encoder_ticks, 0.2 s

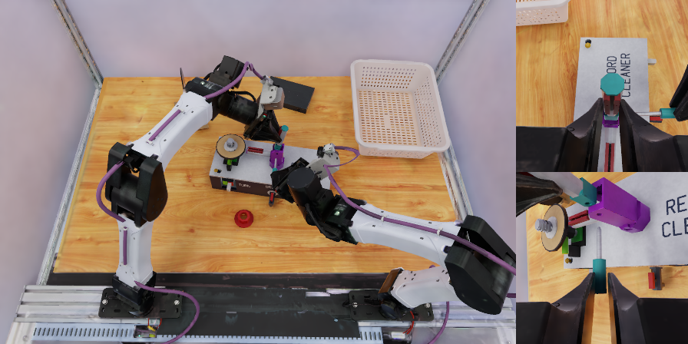R joints 54 76 41 7 33 66, 284 -29 168, 87 27 -41, -11 -71 -69, 12. L joints -27 117 107 -46 60 52, 368 -29 220, -13 -90 -42, -99 15 0, 16. Camera -171 17 974, 50 1 -87, 1 -100 0
2665,2914,2509,2127,2429,2800,12,1742,3378,3270,1526,2726,2635,16

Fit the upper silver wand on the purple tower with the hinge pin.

2665,2914,2509,2127,2429,2800,0,1742,3383,3257,1540,2731,2638,0
